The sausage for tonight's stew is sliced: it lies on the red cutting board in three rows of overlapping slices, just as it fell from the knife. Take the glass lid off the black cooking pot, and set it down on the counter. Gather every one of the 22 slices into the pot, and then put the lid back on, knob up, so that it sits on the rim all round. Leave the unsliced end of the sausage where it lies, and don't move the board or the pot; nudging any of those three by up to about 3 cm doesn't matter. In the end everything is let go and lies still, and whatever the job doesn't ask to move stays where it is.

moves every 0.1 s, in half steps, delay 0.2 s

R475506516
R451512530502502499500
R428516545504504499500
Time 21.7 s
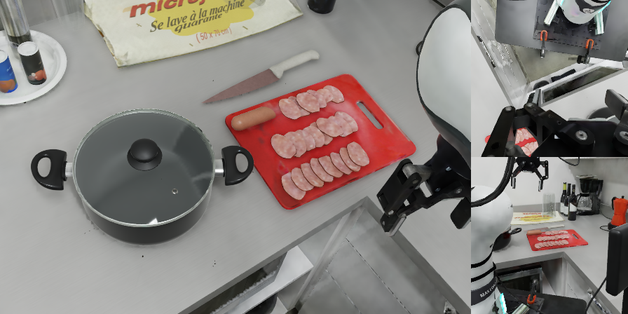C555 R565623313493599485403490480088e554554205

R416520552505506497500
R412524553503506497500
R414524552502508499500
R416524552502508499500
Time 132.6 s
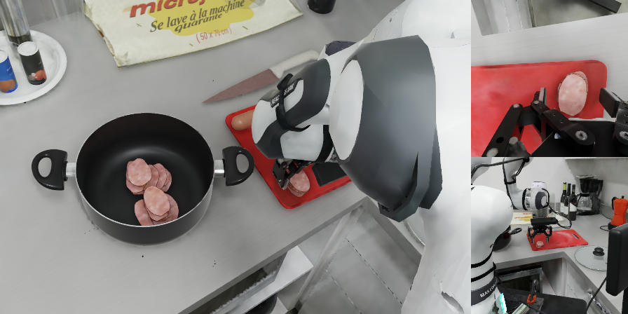C555 R554708384499600500410499457076e551560302

R496514507
R497510505
R495508503
R495506503
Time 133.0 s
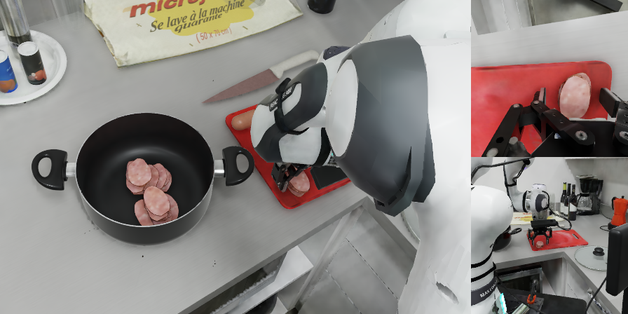C555 R554711384499600500410499457076e551562304

R495504503
R495500503501506498491
R495496503501506498491
R495496503501504498484
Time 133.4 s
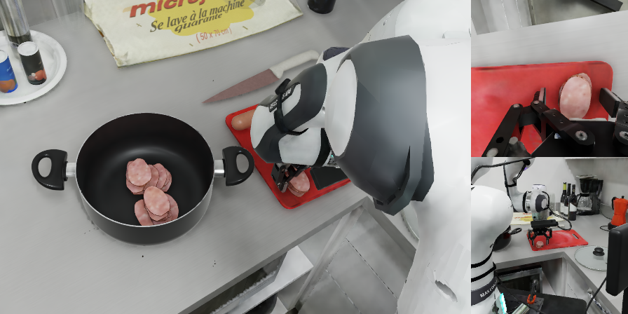C555 R554711384499600500410499457074e551563305

R498494501501504498491
R498494499501502498485
R497494497498502499491
R497496497498502499484
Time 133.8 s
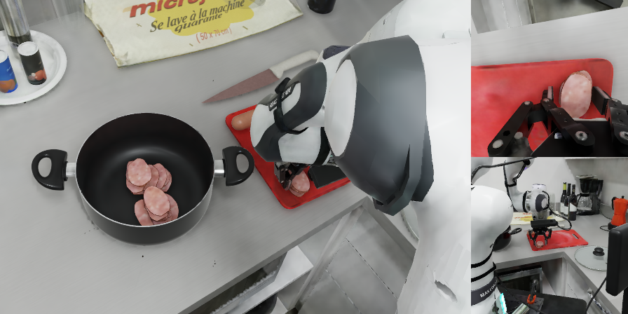C555 R554711385500600500409500458056e551562305

R495498495498502499491
R496498493498502499494
R496500493
R496500493
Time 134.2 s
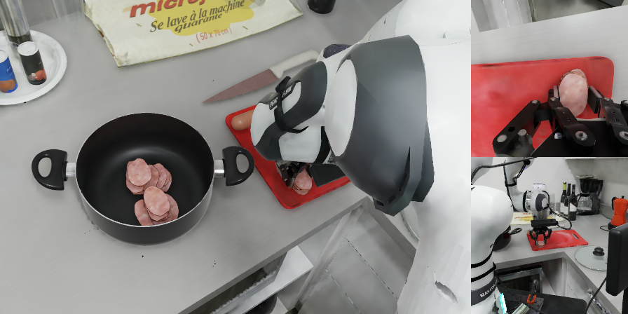C555 R554710386500600501409500458042e551562304

R496500493
R496500491
R498500491
R498500491
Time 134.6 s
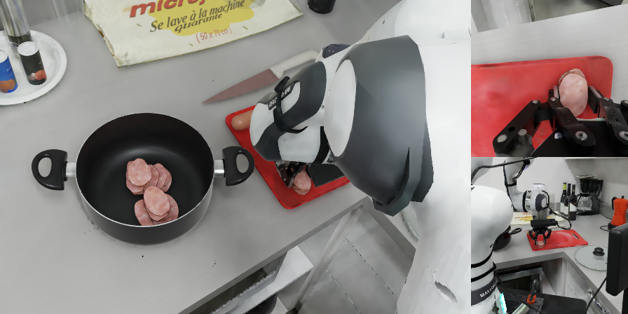C555 R554710386500600501409500459042e550562304

R498500491
R500500492498500499460
R500500494498500499460
R500500494498500499460
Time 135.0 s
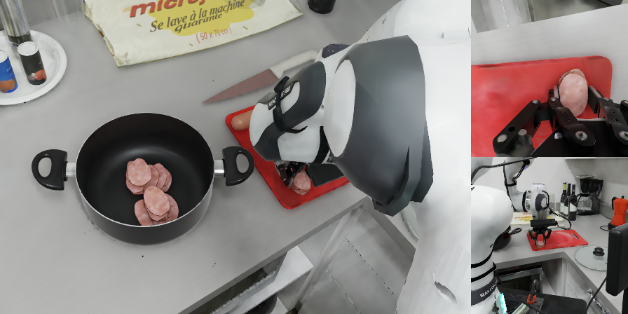C555 R553710385500600500409500459042e550562304

R502500494
R501500496
R501500496
hold
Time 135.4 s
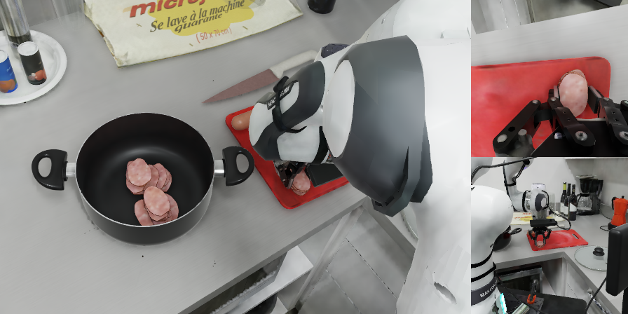C555 R553710385500600500409500460042e550562304

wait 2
R502494499
R502488501
R502488501
R503488503
R502488507
R504488509
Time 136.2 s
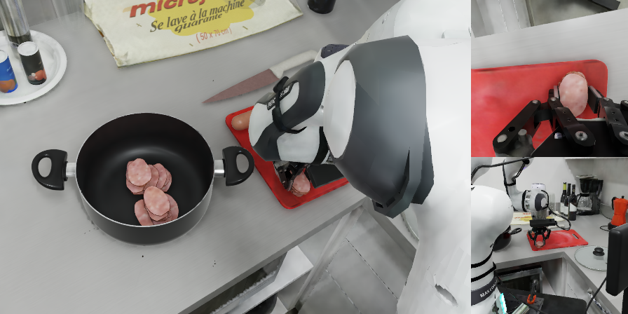C555 R553710384500600499409499460042e550562304

R503488511
R503488511
R503488511
R503490511
R502494509
R501498504
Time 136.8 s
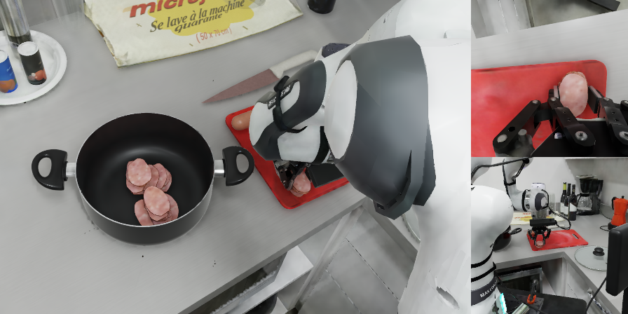C555 R553709384500600499408499460042e550561303

hold
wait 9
R501502502500544500490
R501502502500588500490
R498502501500622500490
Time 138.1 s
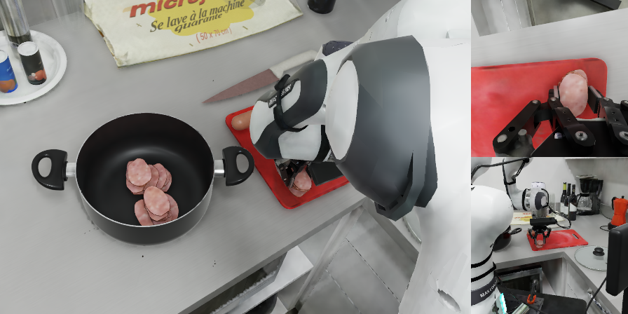C555 R553709384500600499409500460042e550561303

R493504502499638502490
R490504499499646502490
R492506500499648502490
R494506500499650502490
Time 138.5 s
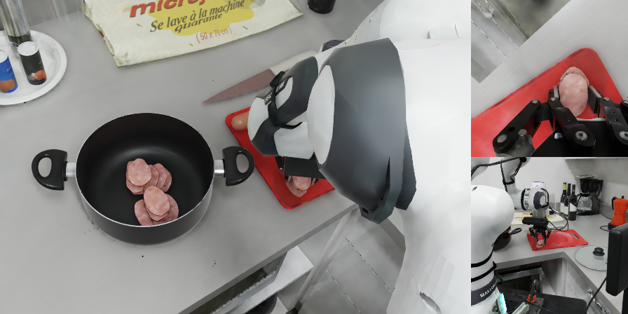C555 R555708385501600500400501510042e547561303

R496506501499650502490
R496506501499606504490
R495506503499562504490
R497508503499528504526
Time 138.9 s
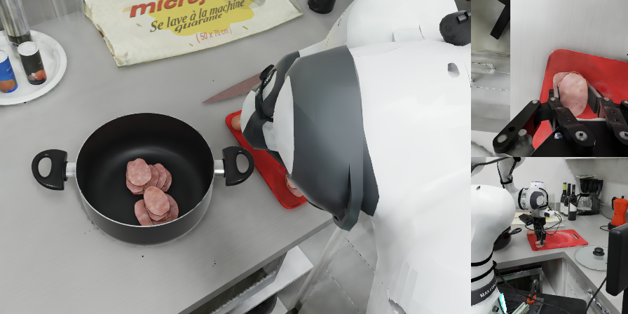C555 R554708384501600500441501580042e541561302

R499508504499514504526
R497512503499508504540
R493516502499506504539
R493522502499502502529
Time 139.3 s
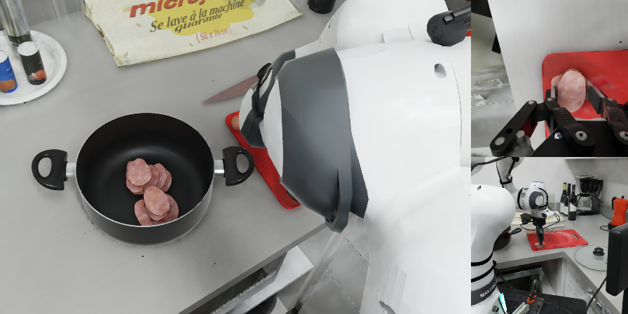C555 R554708384501600500455501589049e539561302

R491524502498502501519
R493526504499500502510
R493526504
R494520507
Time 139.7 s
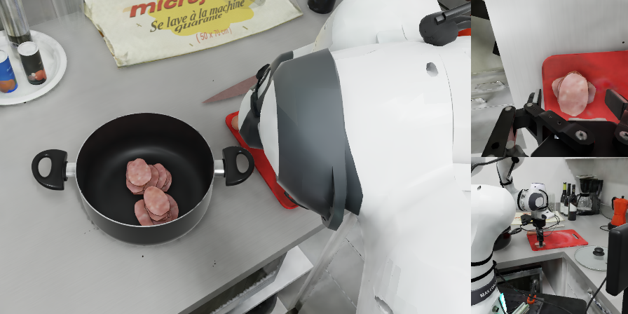C555 R554710384501600499457501590087e539562303

R494514507
R494510509
R494506509
R494504509501500502495
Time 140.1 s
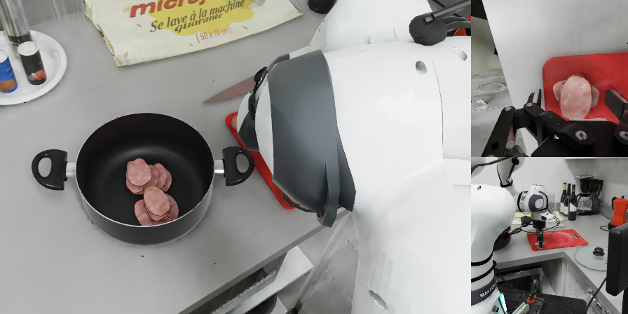C555 R554712383501600498458502591088e538564305

R494502509501500502495
R494500507502498501491
R495498503502498501494
R498498501502498501491
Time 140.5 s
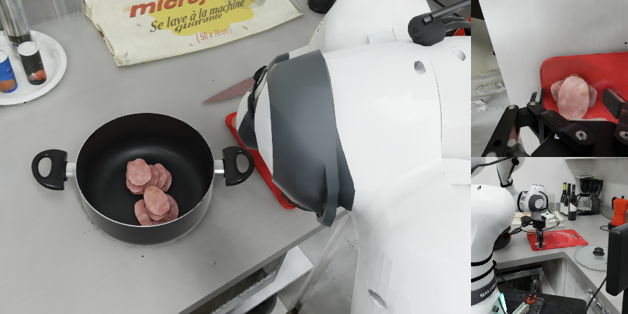C555 R553712384501600498458502591082e538564305

R498496501502498501495
R499496502502498501491
R501498498500498500495
R501498496500498500491
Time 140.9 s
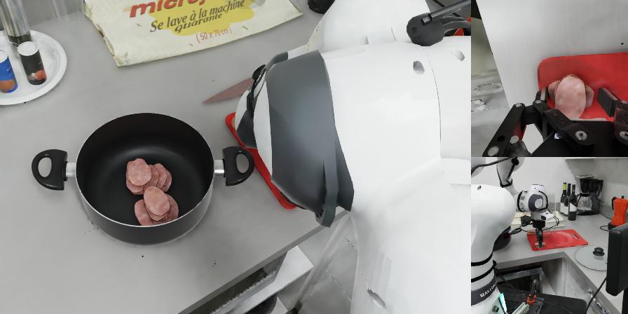C555 R553712385501600499458501591071e538564305

R502500492500498500495
R502500492500498500489
R503500490499500502494
R503498490498500501490
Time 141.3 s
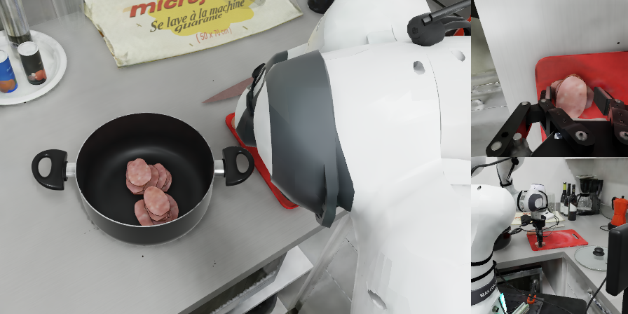C555 R553711385501600500458501591061e538564305

R503496490498498499492
R503496490498498499487
R503496490498498499487
R503496490498498499460
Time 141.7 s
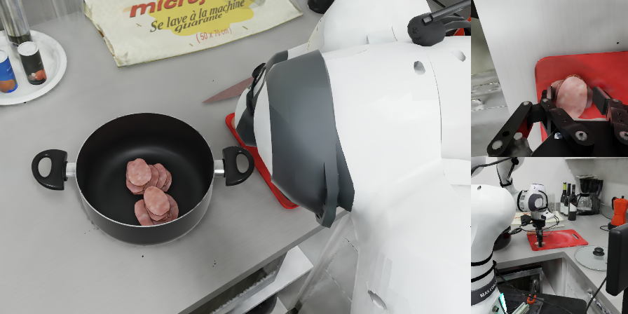C555 R553711386501600500458501591058e538564305

R503496490498498499460
R503496490498498499460
R503496490
R500496492
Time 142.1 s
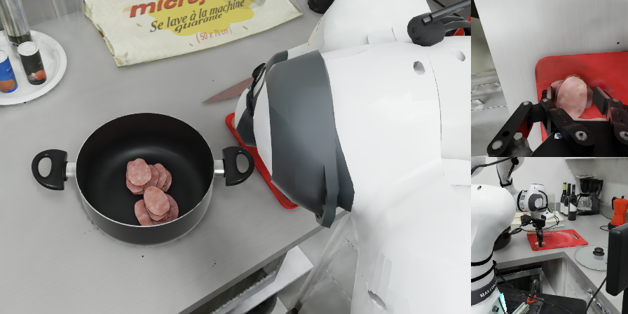C555 R553711385501600500458501591058e538564305

R499496496
R498496499
R499496502
R499496504
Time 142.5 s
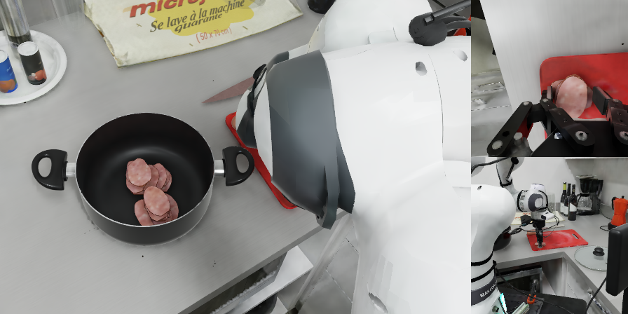C555 R553711384501600499457501590058e538563304

R499496504
R499496504
R499496504
R499496504
R501496504
R501498504
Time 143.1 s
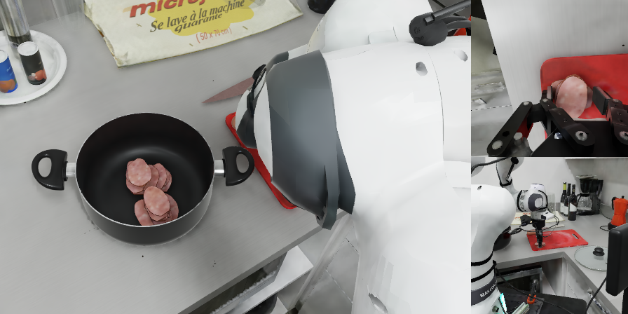C555 R553711384501600499457502590058e538563304

hold
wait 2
R499458502
R496416501
R473380499
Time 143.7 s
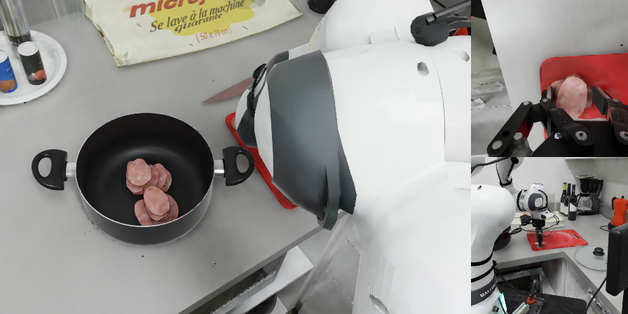C555 R553710384501600499456502590058e538562303

R449362497
R426364491
R413374483
R408404480
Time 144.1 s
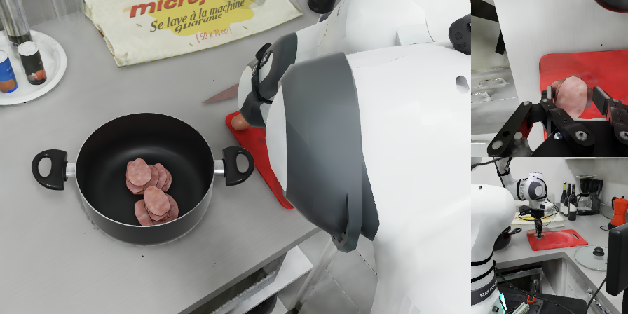C555 R551698385502600498456502590058e539557297

R408432480501504502490
R413454483
R413476485
R408490488
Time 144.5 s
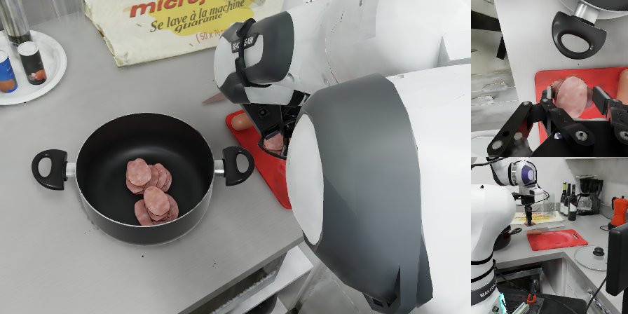C555 R536679384500600499456501590058e540550285

R404496489
R399500490
R398498494
R402498497
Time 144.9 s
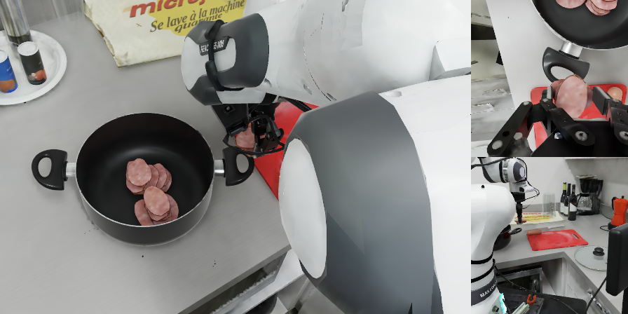C555 R523677382500600499456501590058e538549282

R401498501
R400500503
R400504505
R407530507
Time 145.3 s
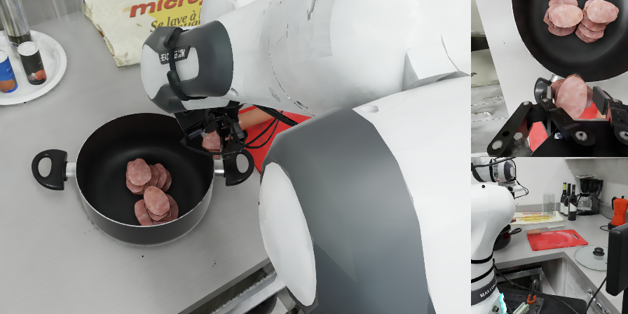C555 R511676380500600499456501590058e536549281

R413554508
R425568509
R444590516
R461600521504504501490
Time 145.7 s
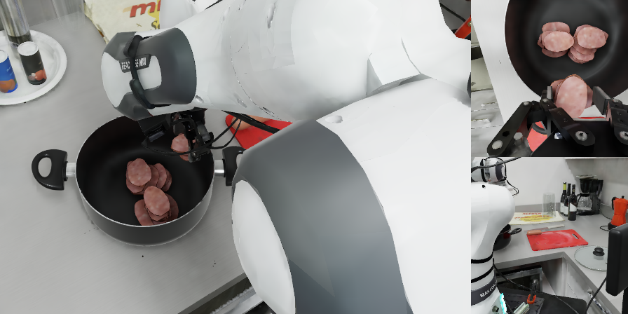C555 R497677377500600498456502590058e531550282

R474604522505504503490
R478586521505506503490
R478576519503504505490
R479564517502504507490
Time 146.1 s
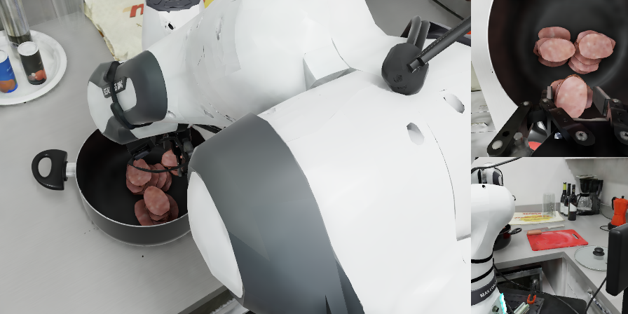C555 R494688377503600498456503590058e526554287

R476556519502504507490
R478550519504504507490
R481546518504502507490
R481542518502502507490
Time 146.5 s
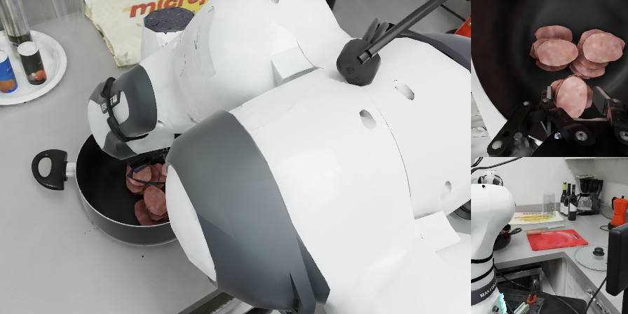C555 R493696377503600498456503590058e523558291

R481540516502502507490
R481540516502502507490
R481540516502502507490
R481536516502502507490
